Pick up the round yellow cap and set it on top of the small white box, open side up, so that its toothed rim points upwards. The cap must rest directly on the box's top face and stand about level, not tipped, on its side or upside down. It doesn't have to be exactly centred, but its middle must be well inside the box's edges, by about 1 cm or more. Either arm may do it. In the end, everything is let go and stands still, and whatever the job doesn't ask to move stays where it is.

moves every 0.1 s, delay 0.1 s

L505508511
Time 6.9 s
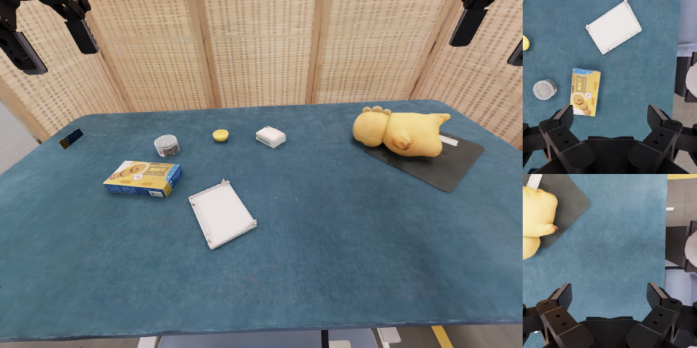C543 R565518316499600498494498400085e560430199 L441517321501600498497498400085e435430206

L510517523
L514523531
L510515522
L509511519
L510513521
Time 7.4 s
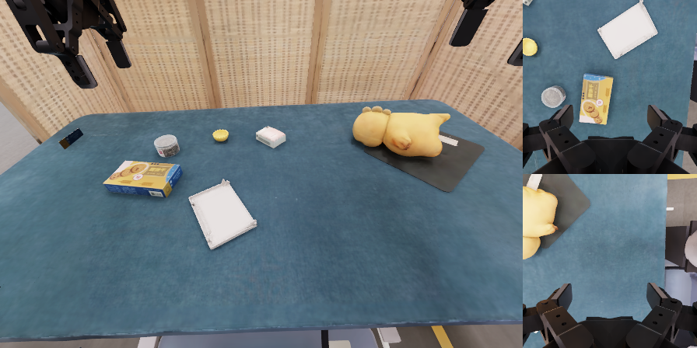C543 R565518316499600498494498400085e560430199 L445525332501600498497498400085e435425219

L514522529
L510516522
L509512520
L510513522
L514521529
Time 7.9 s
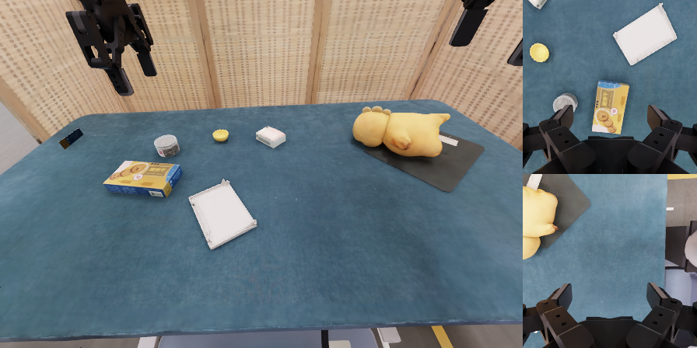C543 R565518316499600498494498400085e560430199 L449532343501600499497499400085e437423234

L510517521
L509512520501500500500
L510513522
L514522529
L509518521
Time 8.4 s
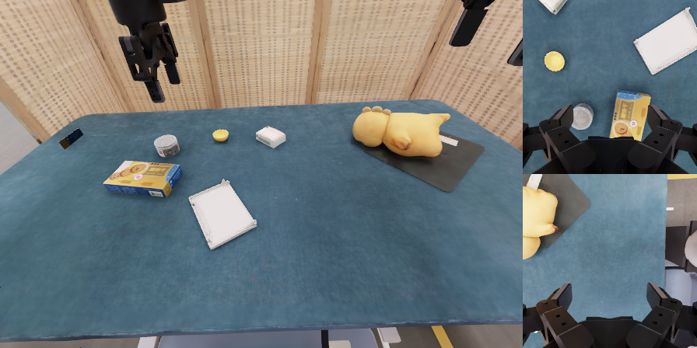C543 R565518316499600498494498400085e560430199 L455541355501600499497499400085e439424250

L507513520500500501495
L509513522500500501495
L513521530
L510517522
L507514519
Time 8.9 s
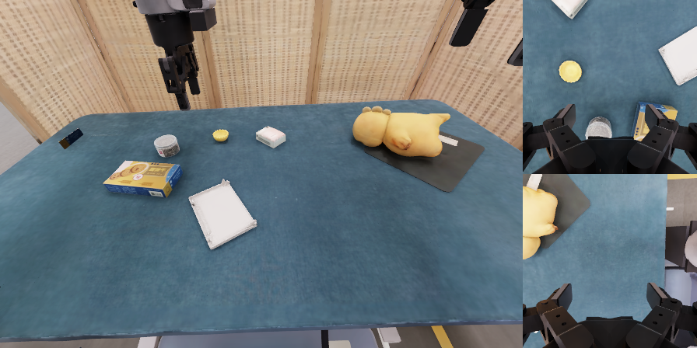C543 R565518316499600498494498400085e560430199 L460551367501600499497499400080e441428267

L509515521
L513524528
L509518521
L506516517
L506519517501499500500
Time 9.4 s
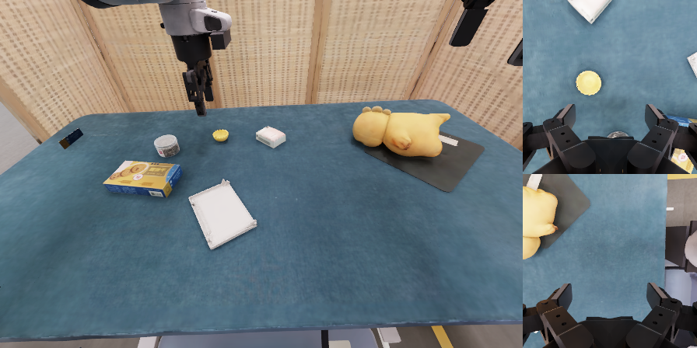C543 R565518316499600498494498400085e560430199 L465559377501600499497499400080e443434280

L509528520
L508523516
L504515511
L501512508
L501516505
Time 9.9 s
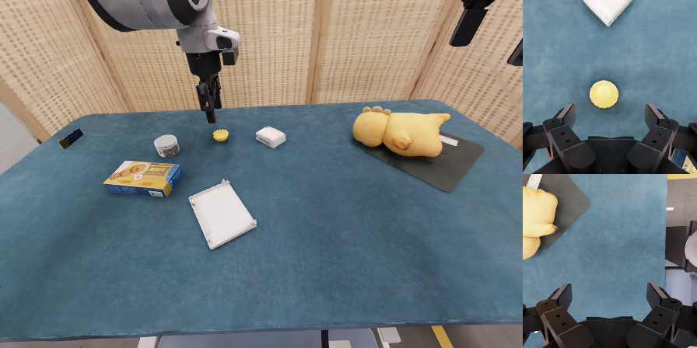C543 R565518316499600498494498400085e560430199 L468569384501600499497500400080e445440289

L502514505
L502509504
L501505504
L500506503
L500507502
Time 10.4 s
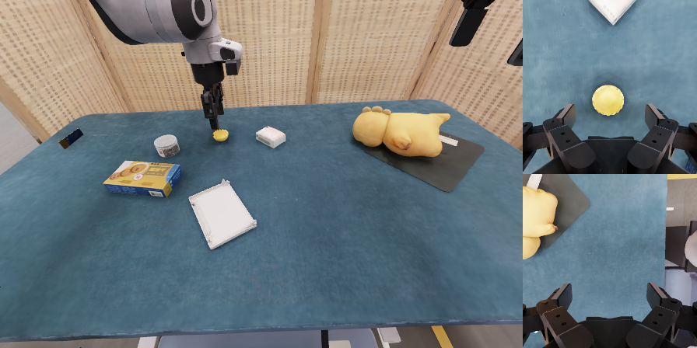C543 R565518316499600498494498400085e560430199 L468574386501600499497499400080e446444293

L501509502
L501509503
L500505503
L500502502
hold
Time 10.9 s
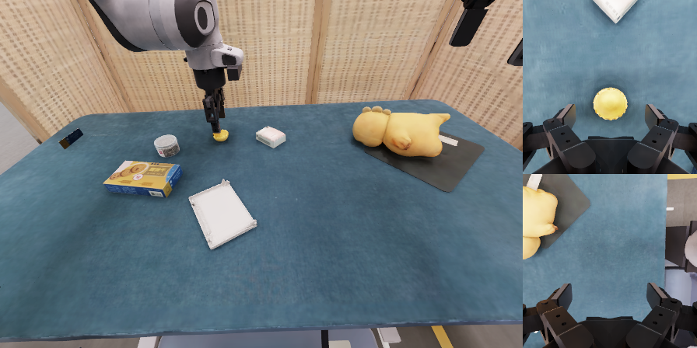C543 R565518316499600498494498400085e560430199 L469577387501600499497499400080e446445295

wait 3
L499508500
L499514499
L500515500
L500511501
L500506501
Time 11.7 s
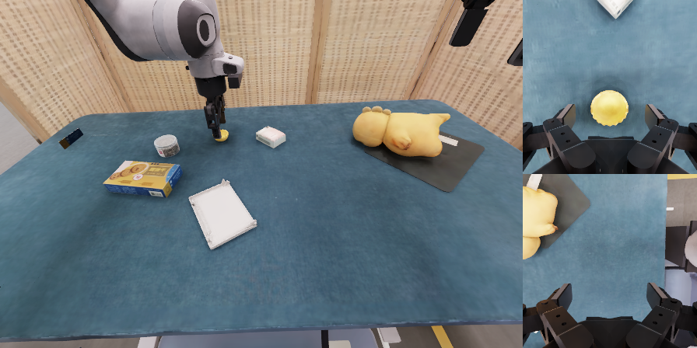C543 R565518316499600498494498400085e560430199 L469582386501600499497499400080e446447297

L500507501
L500508500
L500508500
L500507501
L500504501
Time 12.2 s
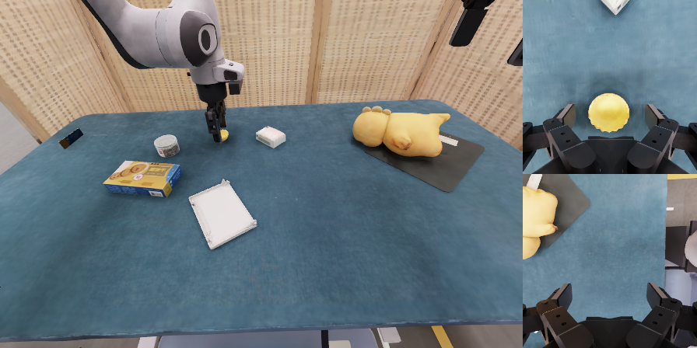C543 R565518316499600498494498400085e560430199 L468586386501600499497499400080e447449298

hold
hold
hold
L500499500501500501460
L500499500501500501460
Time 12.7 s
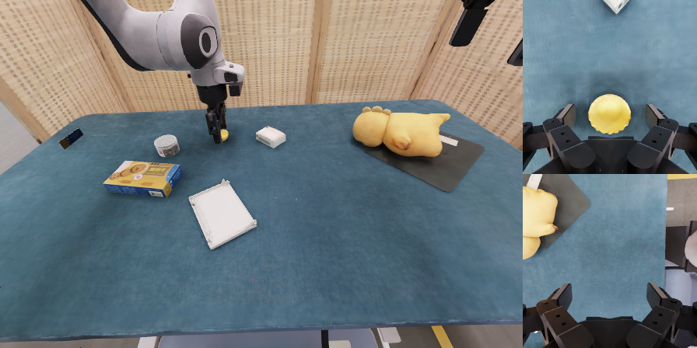C543 R565518316499600498494498400085e560430199 L468586387501600500497500400078e447450299

L500500499500500500460
L499500500500500500460
L499500500500500500460
L501500500500501500460
L501500500500501500460
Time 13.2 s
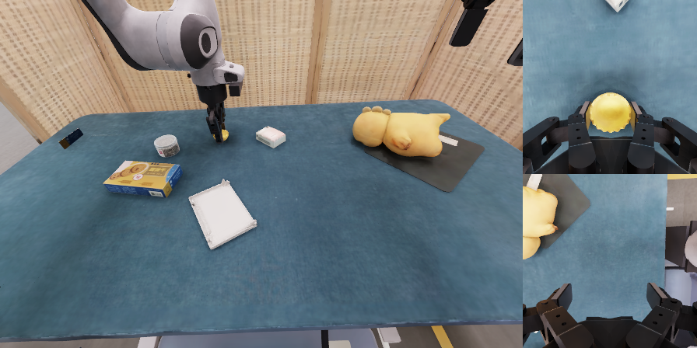C543 R565518316499600498494498400085e560430199 L468586387500600500497500400043e447449298

L500500500500500500460
L500500500500500500460
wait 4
L505479500
L511458499
L523449497
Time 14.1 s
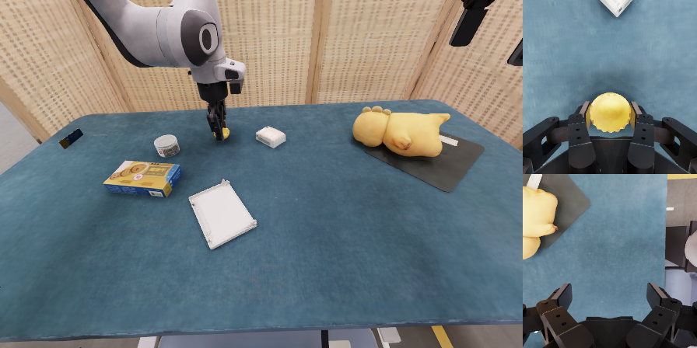C543 R565518316499600498494498400085e560430199 L470581387500600500497500400043e448448297

L531459495
L536483496
L534492498
L531495498
L532498499
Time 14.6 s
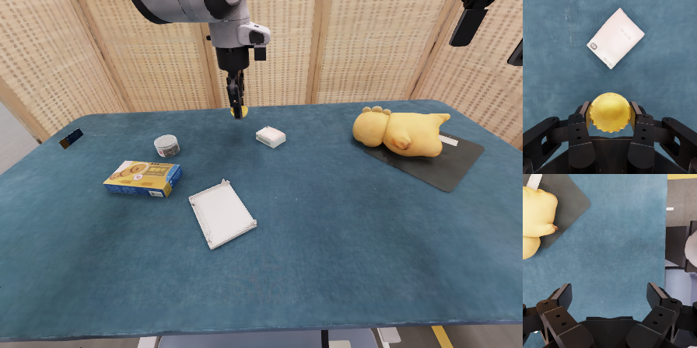C543 R565518316499600498494498400085e560430199 L486566385500600500497500400043e451442290

L532501499
L528504499
L519503500
L513502500
L512503500
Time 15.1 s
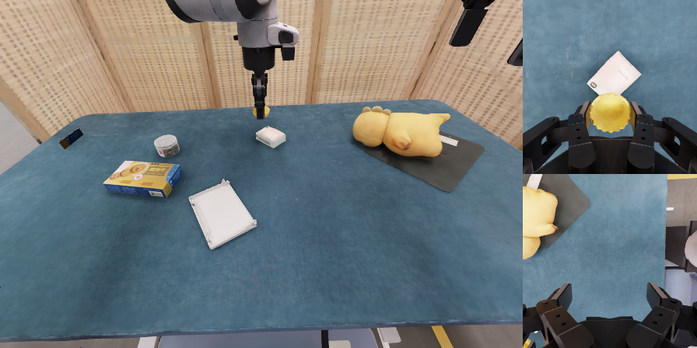C543 R565518316499600498494498400085e560430199 L500567384500600500497500400043e456445291

L513505500
L511505501
L508503501
L505501500
L505502500
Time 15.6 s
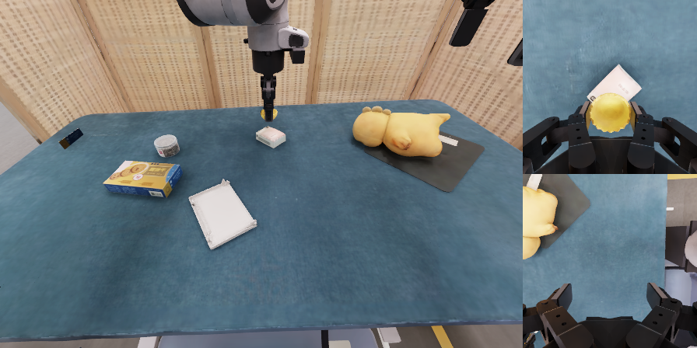C543 R565518316499600498494498400085e560430199 L505569384500600500497500400043e458447293

L506503501
L507505501
L506504500
L502502500
hold
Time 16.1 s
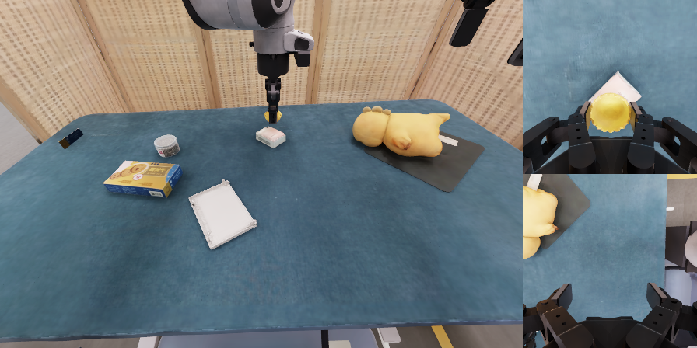C543 R565518316499600498494498400085e560430199 L508570384500600500497500400043e459448294

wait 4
L499508499
L498514498
L498516498
L498511498
L498506498
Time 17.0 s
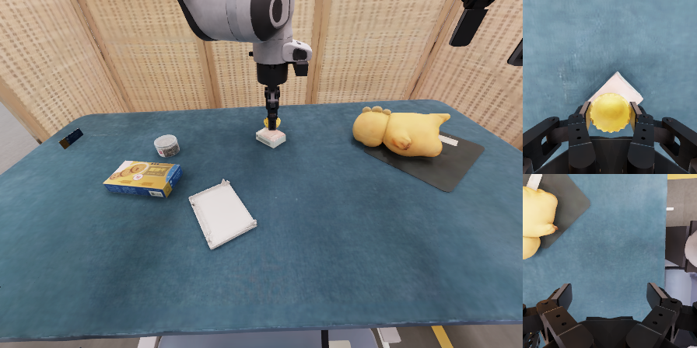C543 R565518316499600498494498400085e560430199 L507575383500600500497500400043e460450295

L498505498
L499506499
L499507499
L498508499
L498507499
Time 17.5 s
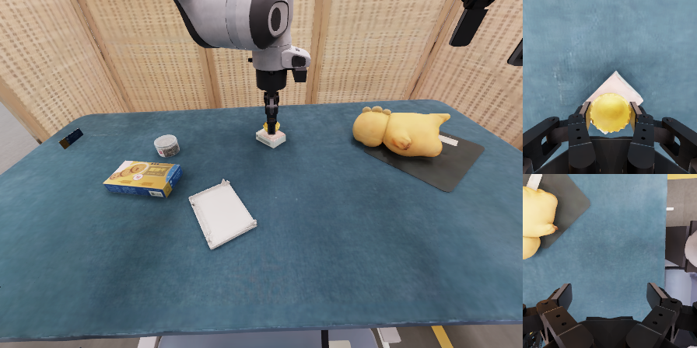C543 R565518316499600498494498400085e560430199 L507578383500600500497500400043e460450296

L499503500
hold
hold
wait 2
L500499499500500500540
L500499499500500500540
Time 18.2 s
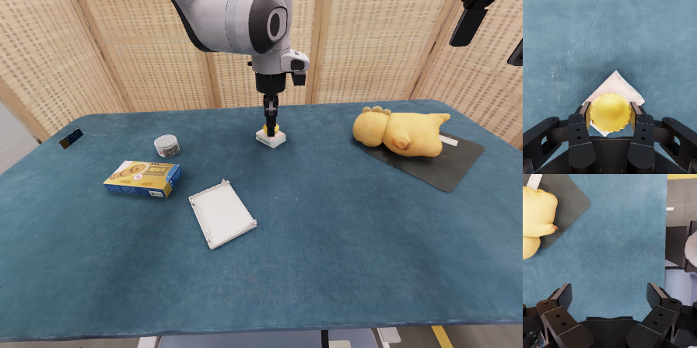C543 R565518316499600498494498400085e560430199 L506580383500600500497500400043e460451296

L500499499500500500540
L499500499500500500535
L499480500500500500527
L500460500500500500518
L500441499499500500510
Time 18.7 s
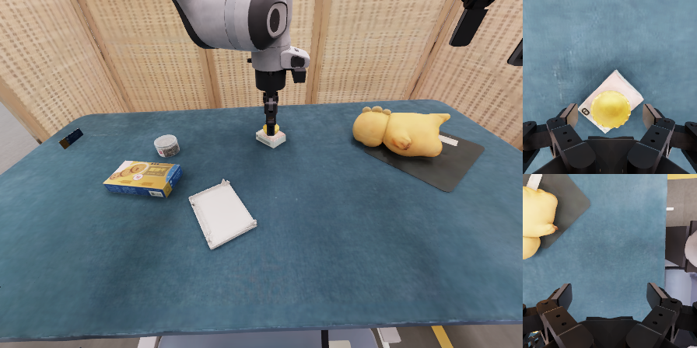C543 R565518316499600498494498400085e560430199 L506575383500600501497501400079e460449295

L500442497
L500470499
L501494499
L502508500
L502504501
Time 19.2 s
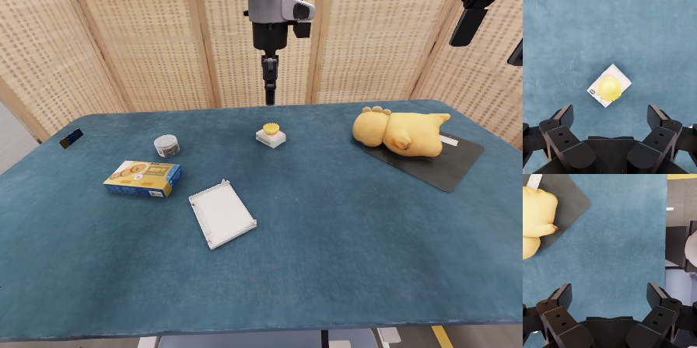C543 R565518316499600498494498400085e560430199 L506557382499600500497500400085e457441287

L501498501
hold
hold
hold
hold
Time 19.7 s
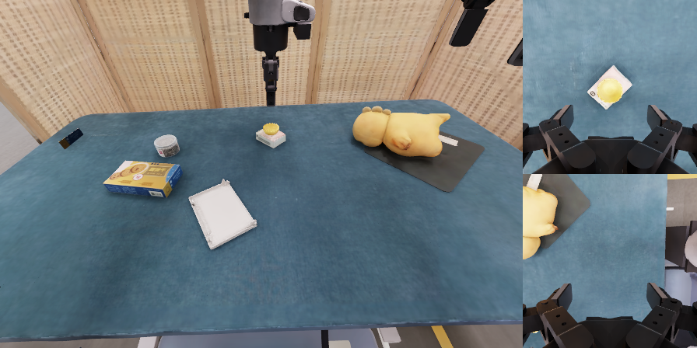C543 R565518316499600498494498400085e560430199 L506557382500600500497500400085e457442288

hold
hold
hold
hold
hold
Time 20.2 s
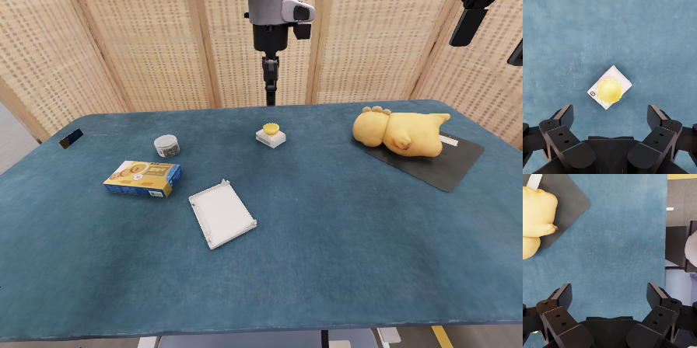C543 R565518316499600498494498400085e560430199 L506557382500600500497500400085e457442288

hold
hold
hold
hold
hold
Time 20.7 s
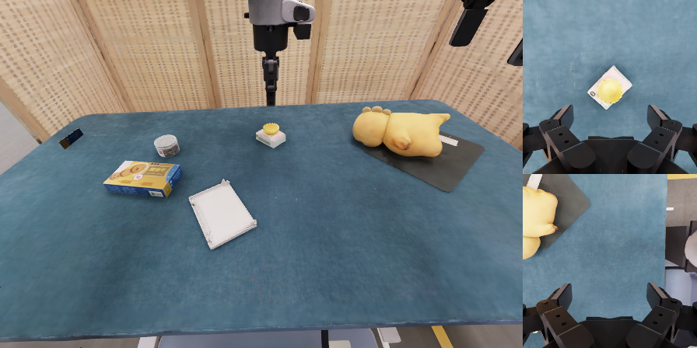C543 R565518316499600498494498400085e560430199 L506557383500600500497500400085e457442288

done
